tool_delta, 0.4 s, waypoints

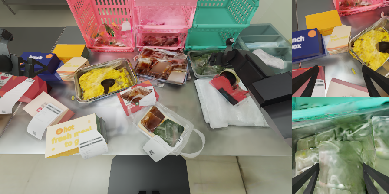R 412 505 519, -2 80 60, 99 9 -8, 83. L -445 351 343, 18 75 64, 96 0 -27, 85. Base. Camera 549, 0 87 49, 100 0 0

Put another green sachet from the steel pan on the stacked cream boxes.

R528494514501506500497 L500500500500500500501 B500500499
